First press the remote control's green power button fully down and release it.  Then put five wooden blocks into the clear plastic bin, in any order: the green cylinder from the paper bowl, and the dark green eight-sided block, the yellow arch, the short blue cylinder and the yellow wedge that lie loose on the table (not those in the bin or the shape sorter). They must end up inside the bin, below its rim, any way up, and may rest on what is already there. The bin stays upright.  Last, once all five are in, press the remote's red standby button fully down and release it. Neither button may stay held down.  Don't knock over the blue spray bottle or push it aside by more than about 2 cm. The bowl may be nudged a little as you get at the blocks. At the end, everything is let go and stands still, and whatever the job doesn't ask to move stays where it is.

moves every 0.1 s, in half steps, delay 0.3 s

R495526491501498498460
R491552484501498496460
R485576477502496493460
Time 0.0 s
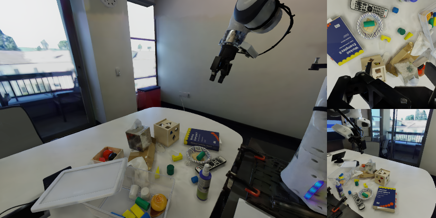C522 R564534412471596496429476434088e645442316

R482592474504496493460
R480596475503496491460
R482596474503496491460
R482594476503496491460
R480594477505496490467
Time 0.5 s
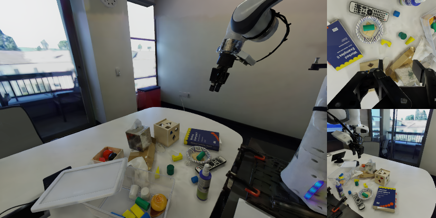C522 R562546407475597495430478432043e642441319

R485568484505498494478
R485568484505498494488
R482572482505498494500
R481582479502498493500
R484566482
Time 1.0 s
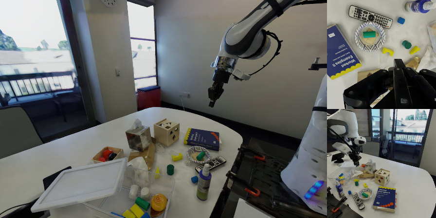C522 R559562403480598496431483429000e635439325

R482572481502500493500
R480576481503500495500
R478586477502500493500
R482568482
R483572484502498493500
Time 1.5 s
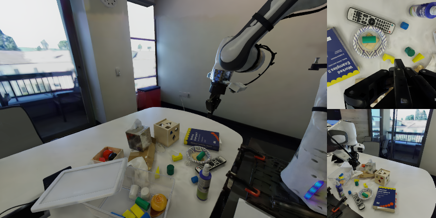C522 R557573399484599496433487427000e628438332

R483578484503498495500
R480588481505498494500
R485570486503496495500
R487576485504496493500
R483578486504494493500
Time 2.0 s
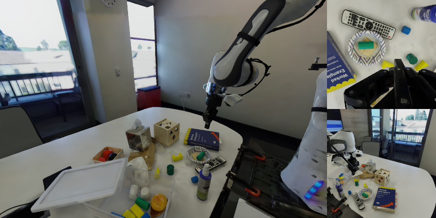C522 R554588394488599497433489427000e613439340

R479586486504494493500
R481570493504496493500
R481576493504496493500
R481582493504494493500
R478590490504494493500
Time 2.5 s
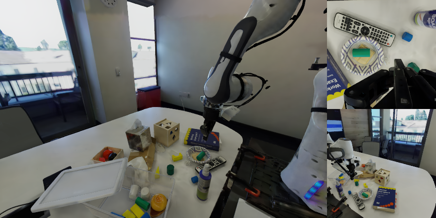C522 R552601390492600498434493425000e598442346

R484574496503496495500
R487572498503496495500
R488564502
R488558502501498498500
R488552502
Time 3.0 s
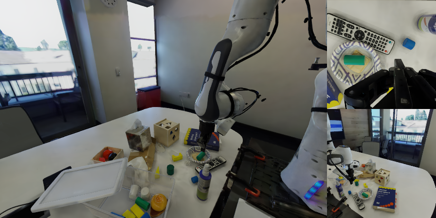C522 R549615386498600499436498423000e582451353

R489540503501498498500
R489532505
R489526505
R490522503
R492522502
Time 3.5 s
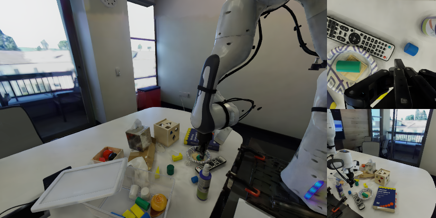C522 R548624384500600499437499422000e574458358

R492522502
R493522504
R494516506
R496510507
R496506507
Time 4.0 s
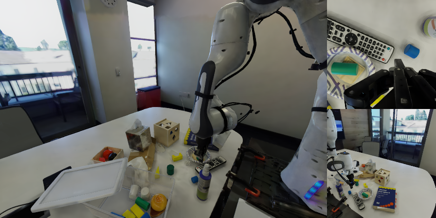C522 R548628383501600499438500422000e571461360

R496502507
R496500507
R496498507
R498498507
R499500504
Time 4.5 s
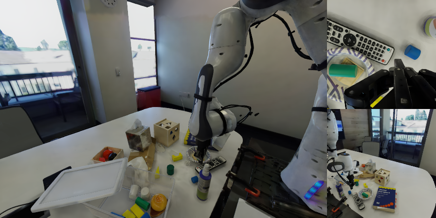C522 R547630383501600499437500422000e570463362

hold
hold
hold
hold
R506516498
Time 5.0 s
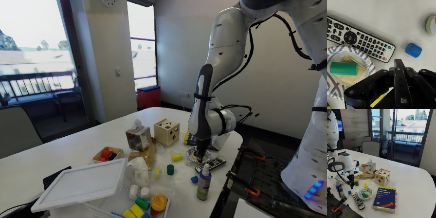C522 R547630384500600500437500422000e571463363

R512532498
R518550499
R521562500
R515552502
R506550500
R498546501
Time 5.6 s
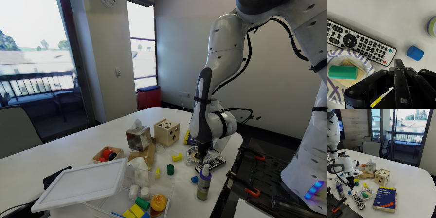C522 R549633384500600500437500422000e570466366

R496534499
R496532499
R496528501
R496522501
R496518501
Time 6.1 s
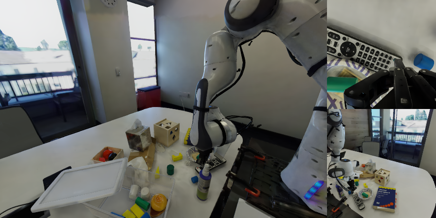C522 R551641384500600500437500423000e568474374

R498514501
R498512501
R498510501
R498510501
R498512501
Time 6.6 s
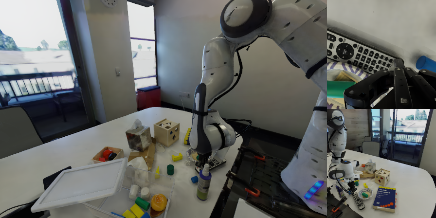C522 R550645384500600500437500423000e567478376

R498514501
R498516501
R498516501
R500516500
R500516500
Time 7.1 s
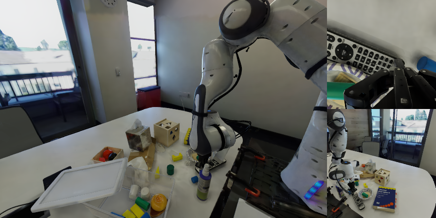C522 R550646384500600500437500423000e566479376

R500516500
R500516500
R500516500
R500516500
R500516500
R500516500
R500516500
R500516500
R500516500
R500516500
R500500500500498500540
R500484500500498500540
R499466498498482501540
R502448499498466501540
R504432501498454499534
R511422501497448497524
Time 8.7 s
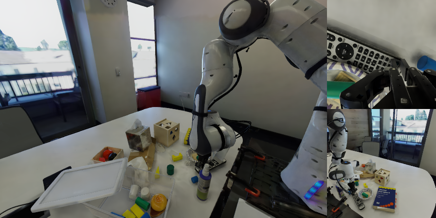C522 R550646384500600501437500422018e567479376

R516416504499446496514
R518414503499444496505
R521416506499444496500
R522420512499444496500
R525426520499446496500
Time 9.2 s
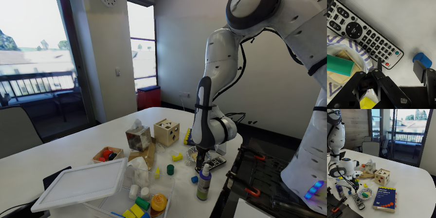C522 R548637387498600501464500407057e570470372

R526432523496446495500
R528440529496446495500
R528448536498446494500
R529460539499446496500
R530470543497446497500
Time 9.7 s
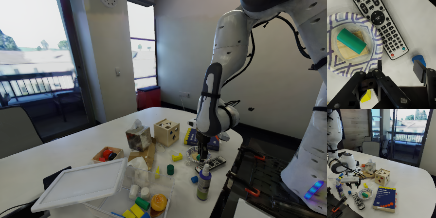C522 R550627392498600501498501400057e576461368

R529482548497446497500
R526490553497446497500
R525500553497446497500
R522508552498446494500
R516510533498460494500
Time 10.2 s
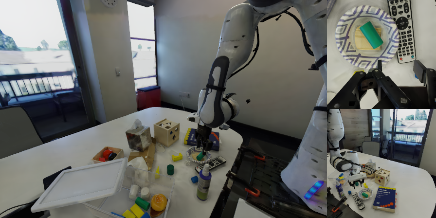C522 R553624401498600501532502405057e582459369

R513518528498464494500
R513522523496466495500
R514522525496468495500
R515518521496476495500
R513518515497478497500
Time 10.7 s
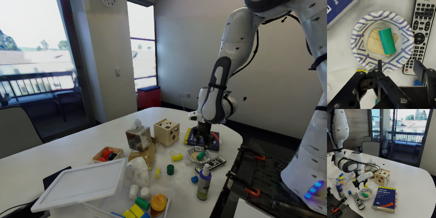C522 R554625409498600501556502417057e585460374

R509516508497478497500
R506516506497478497500
R506518506499480496500
R506518506499480496500
R506516505499482496500
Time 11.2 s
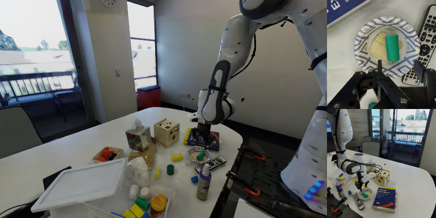C522 R556628412499600501566501425057e586463378

R507510504499488496500
R507506504499492498500
R509502503
R509500503
R507500502
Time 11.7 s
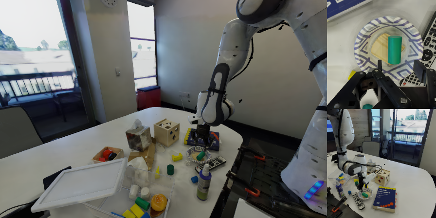C522 R555631413499600500573501432057e585465380

R506498500
R504498499
hold
hold
hold
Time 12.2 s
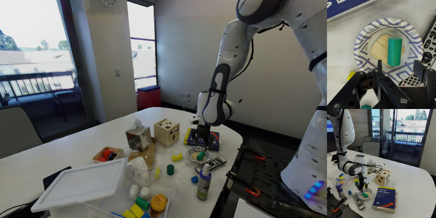C522 R556631414499600500575501433057e586466381

hold
hold
hold
hold
hold
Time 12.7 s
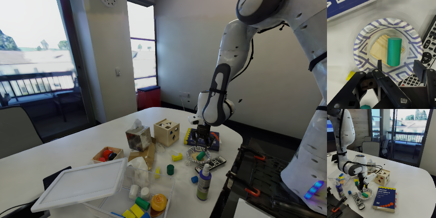C522 R556631413499600500574500433057e586466381

hold
R502518501
R506536500
R506554500
R502564501
R495564504
R493560504
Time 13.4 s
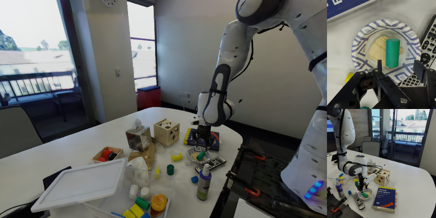C522 R558632413500600499574499433057e585467381

R491550505
R491542505
R491536505
R492528507
R494528506
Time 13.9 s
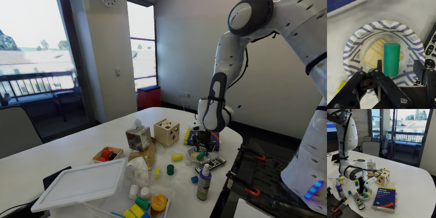C522 R559641413501600498574498433057e582474385

R493528504
R493530504
R492526502
R494520502
R495516504
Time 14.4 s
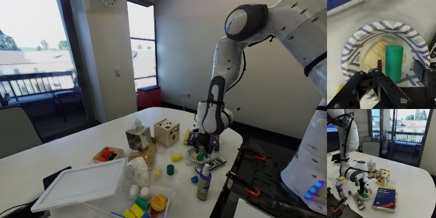C522 R558644413501600498574498433057e581477387

R495512504
R495510504
R494510502
R496510501
R498508501
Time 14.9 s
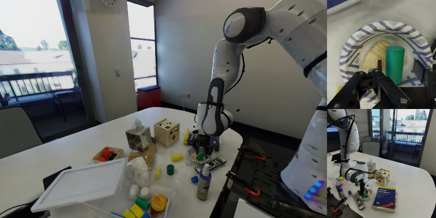C522 R558646413501600499574498433057e580478388

R498506501
hold
hold
hold
hold
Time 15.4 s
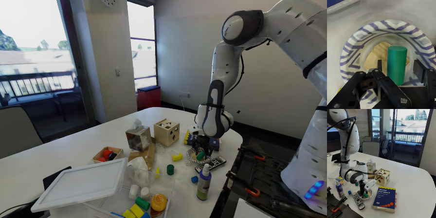C522 R558647413500600500574500433057e579480388

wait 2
R500496500499500498460
R500496500499500498460
R500496500499500498460
R501496498500500500460
R502496499500500500467
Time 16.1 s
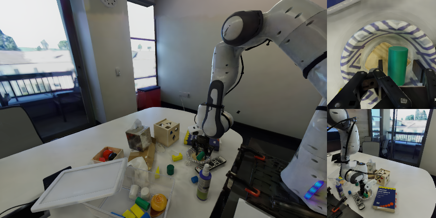C522 R557647413500600500574500433049e579480388

R504498499500500500470
R502498499500500500470
R501498498500500500470
R501498498
R501498498
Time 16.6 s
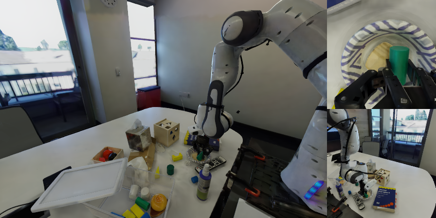C522 R557647413500600500574500433030e579480388

R501498498
R501496498
R501498498
R501498498
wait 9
R498472499500502500490
R494444495500506500490
R472414471500512500490
R452396446498516499490
R440402426495518497490
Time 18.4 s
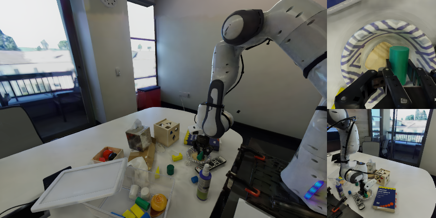C522 R557645414499600501574501433030e579477385

R436416419495516497490
R440432420495516497490
R461456441498512499490
R462464445498514499490
R458466446498514499490
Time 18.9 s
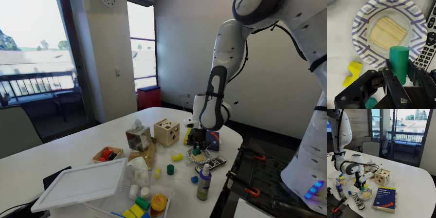C522 R546630404499600501568501426030e579465375

R448464440497516497490
R456470453497512497490
R453470448498512499490
R452470446498514499490
R446470441498516499490
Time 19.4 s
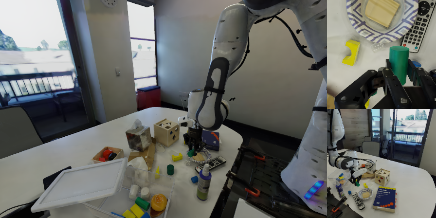C522 R538624394499600501563501422030e577460365

R458476452497512497490
R453476449497512497490
R449476449497514497490
R439474445498516499490
R450480459499512498490
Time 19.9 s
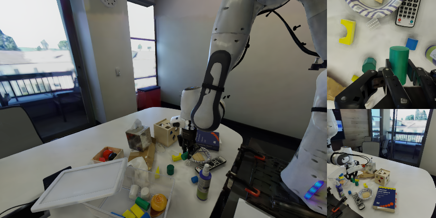C522 R528619382499600501557501418030e575456356

R447482456499512498490
R444484452499514496490
R434484447497516497490
R443488459497512497490
R440490455497512497490
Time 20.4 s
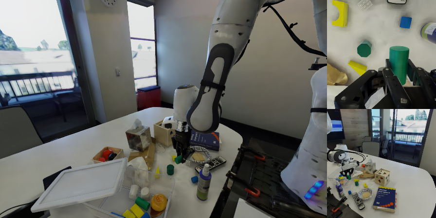C522 R519615372499600501551501414030e573455349

R440492454499514496490
R433492445499516498490
R443496457499512498490
R442502453499512496490
R437508452497514497490
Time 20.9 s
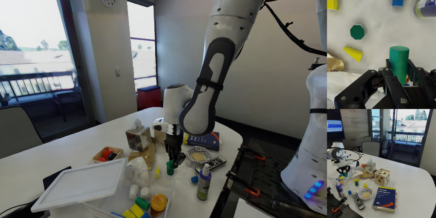C522 R509612362499600501545501411030e571454343

R429512446497516497490
R439516456499512496490
R437526452499512496490
R435534451498514494490
R427540445498516494490
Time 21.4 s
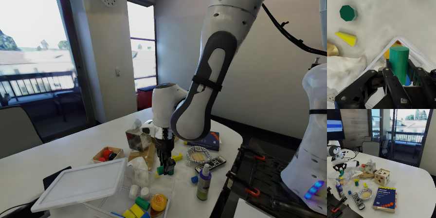C522 R499610351498600501538501408030e569455337

R437536459499512496490
R440552460499512496490
R442566461499514496490
R440578460498516494490
R449596470499516496490
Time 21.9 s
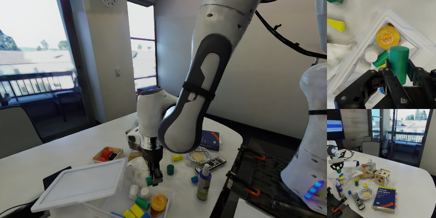C522 R489612341498600500532501405030e563460332

R461604481499514496490
R472602492499514496490
R477594499499510498490
R478580503500508500490
R479568500
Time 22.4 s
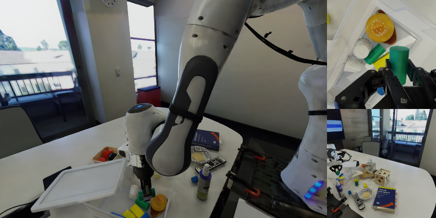C522 R484623335500600500525500403030e556468329

R481558500
R483548499
R483542499
R485540498
R487542498
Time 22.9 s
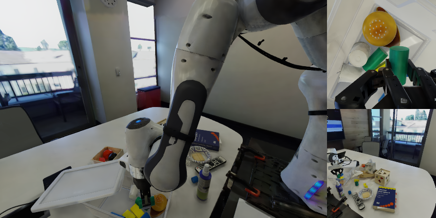C522 R483633335500600501522501403030e550476329

R487542498
R489542497
R489536497
R488530495
R488526495
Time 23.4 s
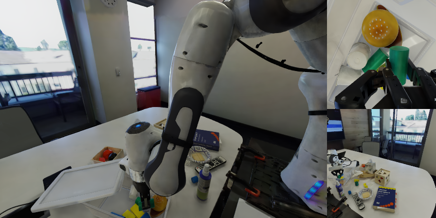C522 R483636335500600501522501403030e548479329

R488524495
R488522495
R488524495
R491522497
R494516495
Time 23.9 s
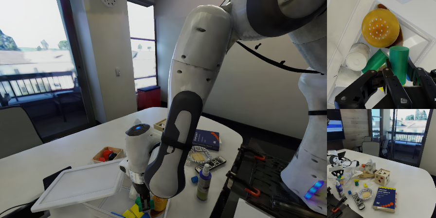C522 R482638335500600501522501402030e547481329

R497510497
hold
hold
R500494500
R501494502
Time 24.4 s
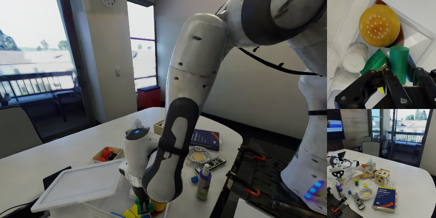C522 R481641335500600501521501402030e546483329

R502494501
R502496501
R504496501
R504496499
R504496499
R504494499
R502494501500498500515
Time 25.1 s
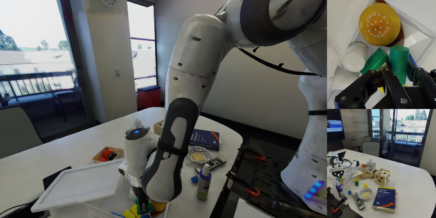C522 R481641335500600500521500402030e546484329

R502494501500498500515
R504494501500498500515
R504496501499500498508
R506470500
R506444500
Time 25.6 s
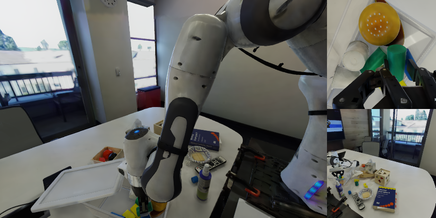C522 R481641335500600500521500402041e546483329

R510408520
R517382541
R528378577
R539386607501504498500
R543416614503506497500
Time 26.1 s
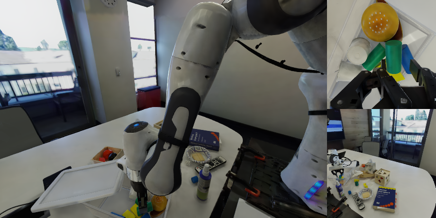C522 R480634336499600500521500402045e549478330

R544444610503506495500
R538464597503504495500
R526482565
R522492566501502498500
R522498573
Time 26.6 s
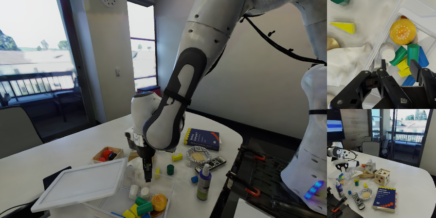C522 R485615356499600499517499401045e559465338

R522502587501504498500
R517502570
R515516571
R513530569501502498500
R513544576501504498500
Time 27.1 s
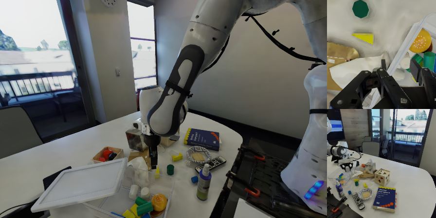C522 R489615368499600499515499401045e562463344

R506542561
R497556551
R487564540
R482568531
R481566527
